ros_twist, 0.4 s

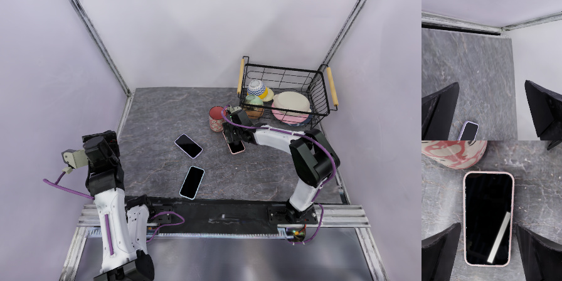R 373 -80 56, 61 21 -76, 33 -95 0, 72. L 229 429 242, 65 64 -41, 59 -8 80, 84. Camera -111 14 854, 50 3 -87, 1 -100 -3

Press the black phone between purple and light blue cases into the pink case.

right_twist: {linear: {x: -0.037, y: -0.023, z: 0.111}, angular: {x: 0.01, y: -0.01, z: 0.01}}
right_gripper: {position: 0.085}
left_twist: {linear: {x: 0.000, y: 0.000, z: 0.000}, angular: {x: 0.00, y: 0.00, z: 0.00}}
left_gripper: {position: 0.085}
